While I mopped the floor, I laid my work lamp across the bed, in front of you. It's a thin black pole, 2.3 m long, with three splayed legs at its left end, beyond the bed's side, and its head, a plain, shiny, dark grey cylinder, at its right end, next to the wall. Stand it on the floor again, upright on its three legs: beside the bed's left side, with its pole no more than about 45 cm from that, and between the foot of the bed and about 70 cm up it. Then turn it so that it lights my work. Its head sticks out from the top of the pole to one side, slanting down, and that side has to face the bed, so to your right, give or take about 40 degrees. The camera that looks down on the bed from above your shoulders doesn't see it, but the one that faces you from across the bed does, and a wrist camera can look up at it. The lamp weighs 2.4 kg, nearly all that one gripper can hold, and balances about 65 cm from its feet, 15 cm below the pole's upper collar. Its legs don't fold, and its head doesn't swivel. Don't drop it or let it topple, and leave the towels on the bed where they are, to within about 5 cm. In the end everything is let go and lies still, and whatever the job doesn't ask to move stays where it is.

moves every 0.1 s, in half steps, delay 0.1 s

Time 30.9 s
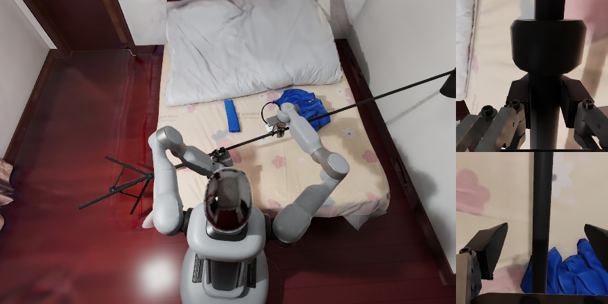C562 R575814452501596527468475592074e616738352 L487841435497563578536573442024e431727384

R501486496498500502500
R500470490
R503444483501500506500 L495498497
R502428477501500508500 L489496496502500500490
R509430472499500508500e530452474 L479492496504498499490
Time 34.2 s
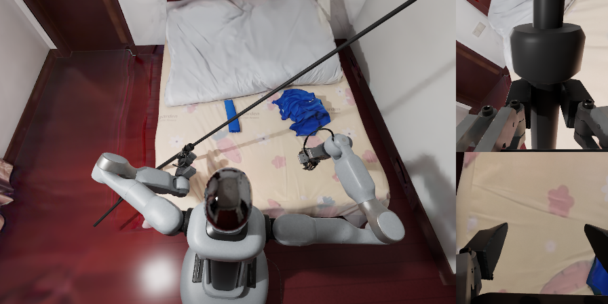C562 R600794391478595521475474593074e643727290 L443812426500529596568570479024e378730349

L494486491503500493490e478512467
L497490492e480514469
L499492494502500498490
L501494494502500498490
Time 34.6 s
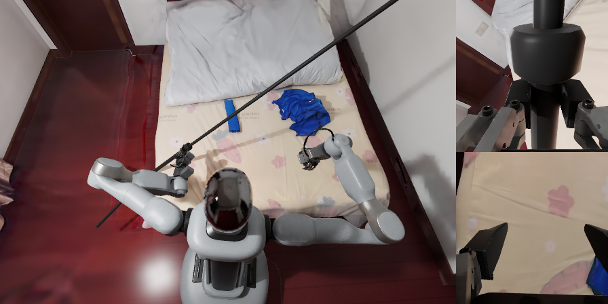C562 R600794391478595521475474593074e643727290 L441809425500527596570569481024e374731344

L499492492
L499492492501500496490e485512474
L499490494e485514472
L497492494501500496490
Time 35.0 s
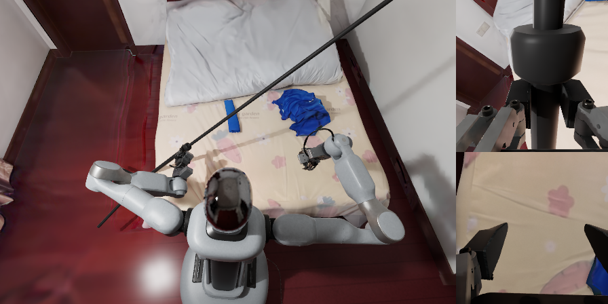C562 R600794391478595521475474593074e643727290 L440808425500526597572567482024e373732341

L499494494
L503496495
L505498495
L505498495
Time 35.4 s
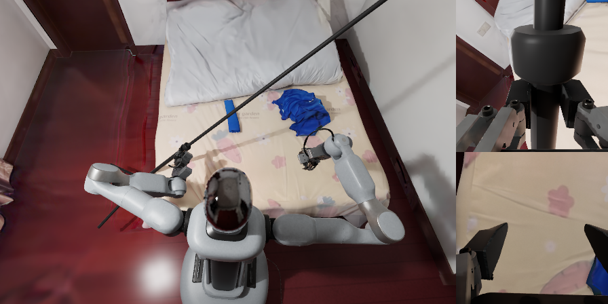C562 R600794391478595521475474593074e643727290 L439808424500525597572567483024e372732339

L505498495
L505498495
L504498497
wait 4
Le491520481
Le482538458
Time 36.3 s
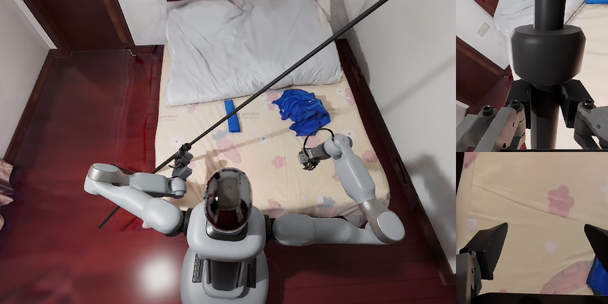C562 R600794391478595521475474593074e643727290 L440807424500525597573566482024e371733337

Le481546451
Le484550446
Le485554440
L497502496e489552439
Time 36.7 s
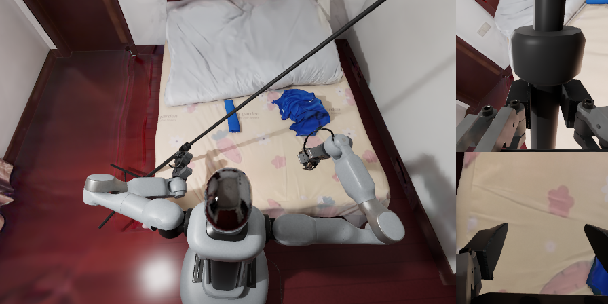C562 R600794391478595521475474593074e643727290 L440807424500525597573566483024e368742328

L497502496e491552439
L497500496e495552440
L495502495e498552435
L495502495e502554433
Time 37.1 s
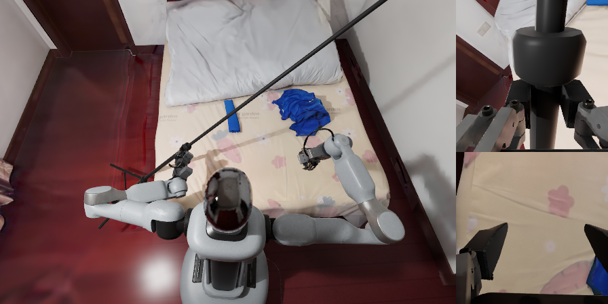C562 R600794391478595521475474593074e643727290 L440807424500525597574565483025e367752318

L495502495e506554432
L493502495e510554431
L489502494e512550433
L487502494e515544436
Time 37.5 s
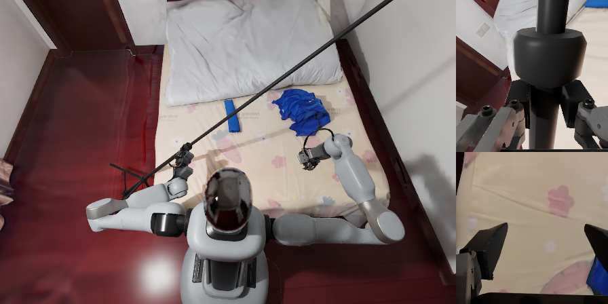C562 R600794391478595521475474593074e643727290 L441807425501525597574565483025e369763307

L485502495499500506490e518542440
L484502493499500506490e519540440
L482502493497498507490e521538439
L480502491497498507490e526538440
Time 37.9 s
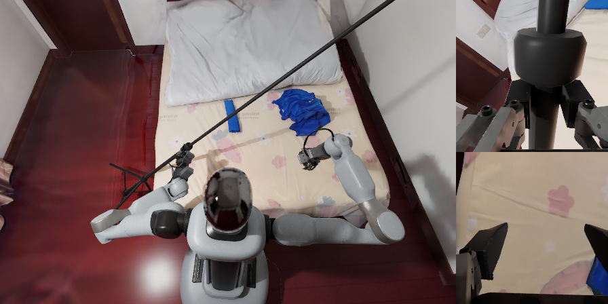C562 R600794391478595521475474593074e643727290 L442807425501524597574565483025e373772298

L480502491497500505490e527534438
L478504490497500505490e530532440
L478506490497498507490e525524449
L475508488495498507490
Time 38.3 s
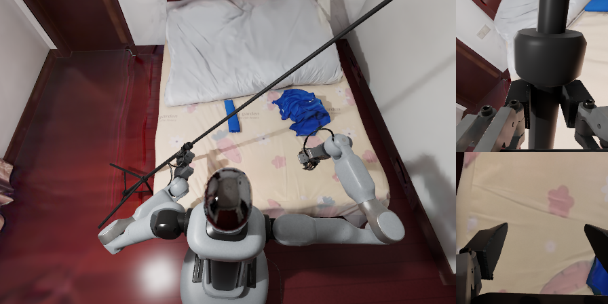C562 R600794391478595521475474593074e643727290 L443807425501523597574565484025e380782289

L475510486495498507490
L475510486495498507490
L482506493497500505490
L491504496
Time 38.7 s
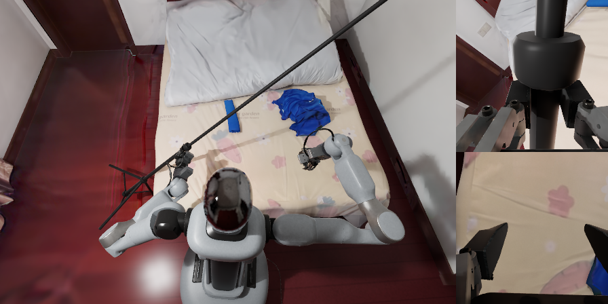C562 R600794391478595521475474593074e643727290 L441807425500524597574566483024e381783286

L491504496
L493504493
L491504496
L492504499
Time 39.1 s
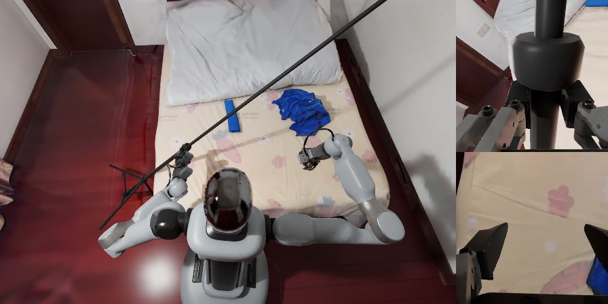C562 R600794391478595521475474593074e643727290 L441807424501525597573566483024e381782285

L494504499
L494506499
L494506499
L496506501
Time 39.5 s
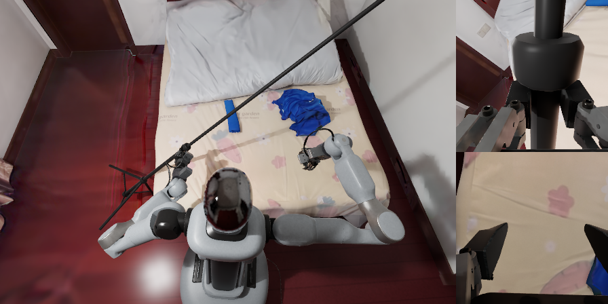C562 R600794391478595521475474593074e643727290 L440807424501525597573566483024e381782285

L498506500
L498506500
L491502496
L482498493500498500490
L471490487501498496490
L463484484503498495490
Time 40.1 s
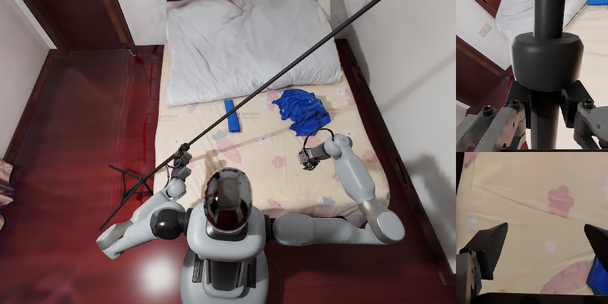C562 R600794391478595521475474593074e643727290 L438806423500524597573566483024e379780283

L454480480503496493490
L449476477503496493490
L441474476504496491490e473430464
L438472475504498491490e476428458
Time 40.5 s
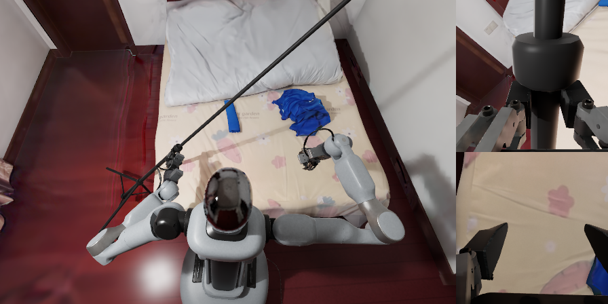C562 R600794391478595521475474593074e643727290 L428801419499522598577563487024e375771276

L456480480503498493490
L456480480503498493490
L449478475504498491490
L450480481505496493490
